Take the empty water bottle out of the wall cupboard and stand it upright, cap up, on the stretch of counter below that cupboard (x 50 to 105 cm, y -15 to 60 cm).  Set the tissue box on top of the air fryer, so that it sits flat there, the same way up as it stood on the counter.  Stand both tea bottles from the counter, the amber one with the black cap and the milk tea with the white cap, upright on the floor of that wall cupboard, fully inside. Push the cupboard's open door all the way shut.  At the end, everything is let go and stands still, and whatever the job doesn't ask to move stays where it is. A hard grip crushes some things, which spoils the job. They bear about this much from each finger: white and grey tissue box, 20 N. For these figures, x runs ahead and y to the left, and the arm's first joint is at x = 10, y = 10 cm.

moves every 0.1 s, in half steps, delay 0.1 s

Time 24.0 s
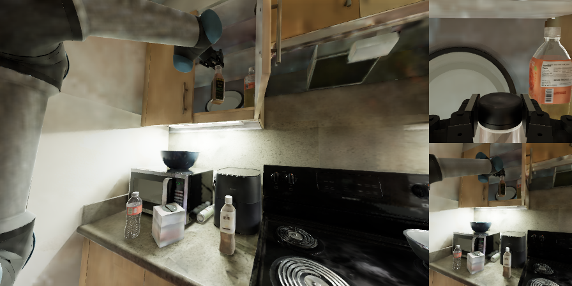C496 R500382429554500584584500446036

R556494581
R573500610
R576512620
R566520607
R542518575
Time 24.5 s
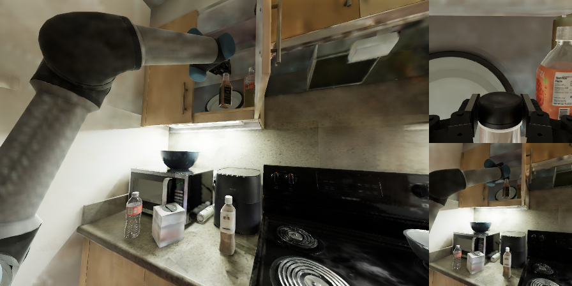C496 R513382448554500584584500446036

R520512536
R505504509
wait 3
R500502500
R500504500
R500506500
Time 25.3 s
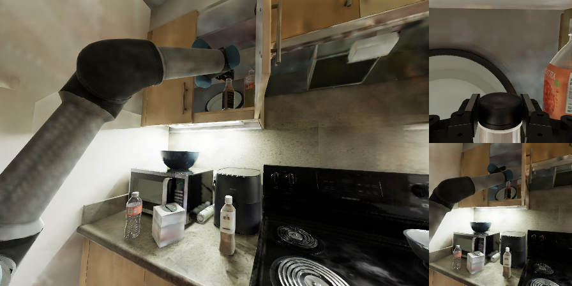C496 R516384455554500584584500446036

R501504498
R500504497
R500504497
R497504497
R498502499
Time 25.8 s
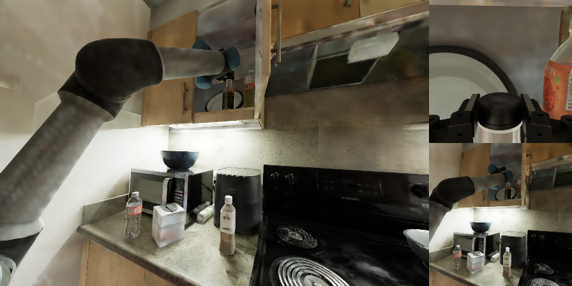C496 R517385456554500584584500446036

R497500497500500500529
R500500497500500500529
R500500497500500500529
R498500499500500500522
R498502499500500500509
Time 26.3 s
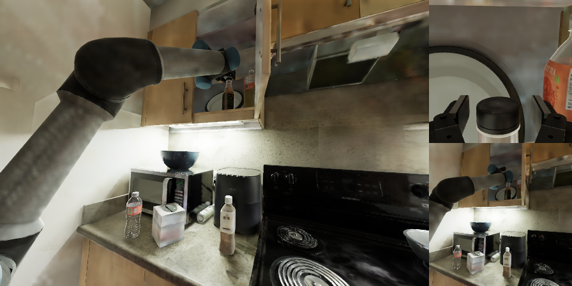C496 R517385455554500584584500446060

hold
hold
hold
hold
R498500493
R490496474
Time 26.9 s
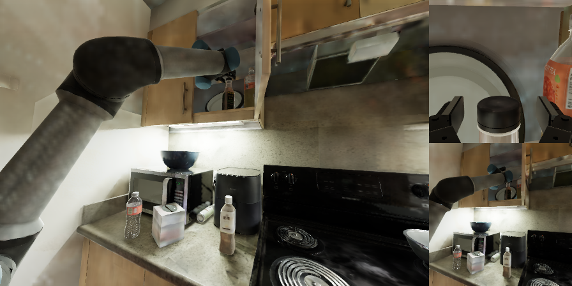C496 R516386455554500584584500446065

R475494444
R460494416
R444500394
R431508381
R422520376
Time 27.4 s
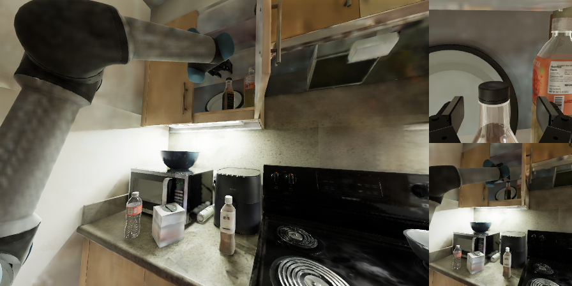C496 R508385440554500584584500446065

R420532379
R421542388
R428546404
R442542428
R465530457
